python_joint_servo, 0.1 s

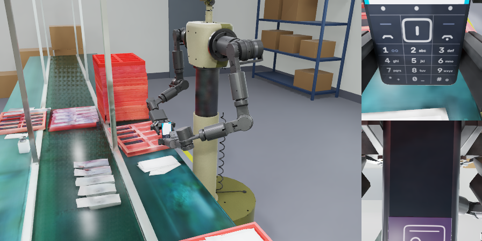R joints -93 95 78 -71 73 71 72, 344 93 167, 0 96 -28, -100 -1 0, 70. L joints -86 -71 121 -83 -98 58 104, 342 103 128, 0 -96 -28, -100 0 0, 55. Torso joints 264. Base. Camera 833 1693 849, -32 -88 -34, -94 34 0
right.servo_j([-1.625, 1.662, 1.354, -1.231, 1.279, 1.246, 1.263])
right.gripper.move(0.070)
left.servo_j([-1.494, -1.237, 2.109, -1.455, -1.702, 1.020, 1.808])
left.gripper.move(0.055)
torso.move(0.264)
base.move(0.000, 0.000, 0.000)

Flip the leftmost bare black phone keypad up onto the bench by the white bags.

right.servo_j([-1.635, 1.628, 1.348, -1.322, 1.260, 1.254, 1.298])
right.gripper.move(0.071)
left.servo_j([-1.490, -1.198, 2.074, -1.461, -1.731, 1.058, 1.812])
left.gripper.move(0.045)
